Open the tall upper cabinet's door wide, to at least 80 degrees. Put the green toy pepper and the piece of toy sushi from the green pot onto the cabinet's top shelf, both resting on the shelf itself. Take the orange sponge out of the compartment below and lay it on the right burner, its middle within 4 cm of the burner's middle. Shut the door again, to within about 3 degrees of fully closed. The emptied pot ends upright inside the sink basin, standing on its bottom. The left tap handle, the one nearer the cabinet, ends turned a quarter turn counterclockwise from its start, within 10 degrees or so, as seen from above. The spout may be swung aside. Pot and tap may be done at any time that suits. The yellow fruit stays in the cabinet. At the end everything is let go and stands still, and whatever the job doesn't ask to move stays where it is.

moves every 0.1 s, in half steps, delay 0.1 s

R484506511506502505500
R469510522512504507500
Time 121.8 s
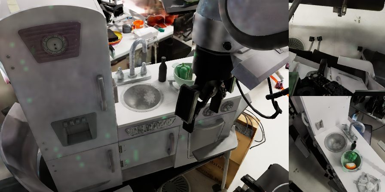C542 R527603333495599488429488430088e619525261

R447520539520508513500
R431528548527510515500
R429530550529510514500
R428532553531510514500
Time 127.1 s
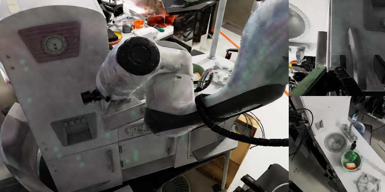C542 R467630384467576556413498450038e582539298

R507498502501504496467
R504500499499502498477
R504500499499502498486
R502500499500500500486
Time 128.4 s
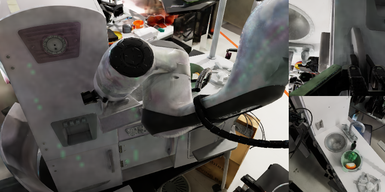C542 R468630383472577558410500456014e581539297

R509500424500532500490
R503500413501534502490
R500500408501536502490
R499500425501528502490
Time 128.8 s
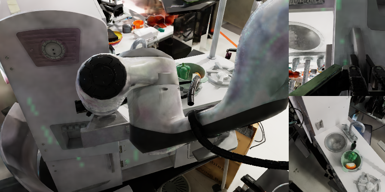C542 R469630373485577562403501476014e580537291

R492500425501528502490
R490500426498528501490
R489500436498524501490
R490500447496520499490
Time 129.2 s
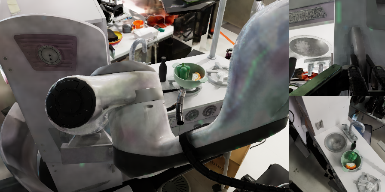C542 R468630364495575565400500492014e577537287

R493500462496510499490
R497500476495504497490
R497500482495500497520
R497500484495500497520
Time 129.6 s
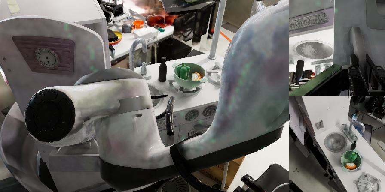C542 R467630360499575566400499499014e575538286

R497500484495500497520
R497502484496500499512
R498502488
R500502494
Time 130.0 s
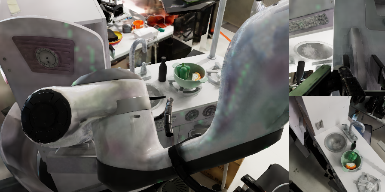C542 R467630359499576565400500499034e575538286

hold
hold
hold
hold
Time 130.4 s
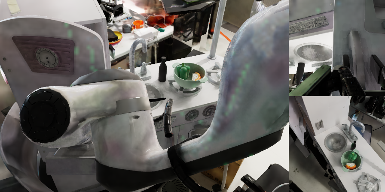C542 R467630358499576565400500499034e575538286

hold
hold
R487496485500484500540
R472492469500468500540
R492476459502454501540
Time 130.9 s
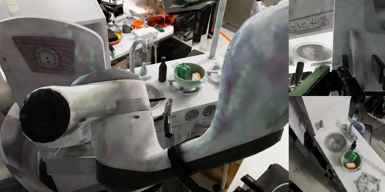C542 R466630357498576564400501496042e576537285

R522462456507446504540
R550452471512442505532
R568444482514442506523
R563446496512442507513
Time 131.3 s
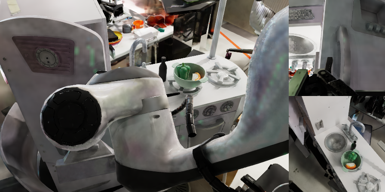C542 R465624353482575564404501472080e582534283

R554452507510442505500
R538472503506458505500
R526490496505472503500
R515504487502484501500
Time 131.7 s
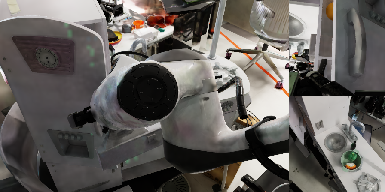C542 R471616356466571561413500451088e594529279

R505510482501490502500
R504508484501492502500
R502506487501492502500
R503504491
